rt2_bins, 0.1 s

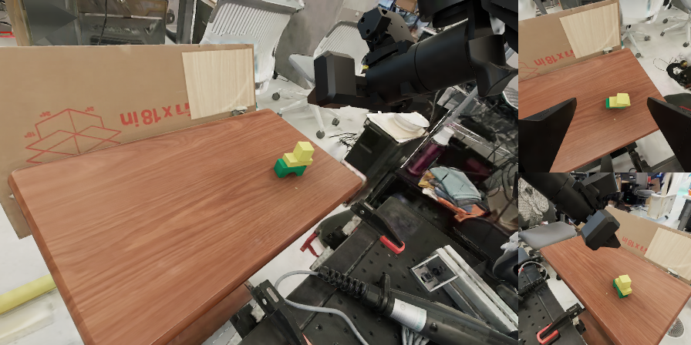R 489 -82 209, 66 -22 -72, -33 -95 -1, 86. Camera 313 308 367, 43 -64 -64, -64 -71 28

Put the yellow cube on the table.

0 130 121 109 128 132 121 0
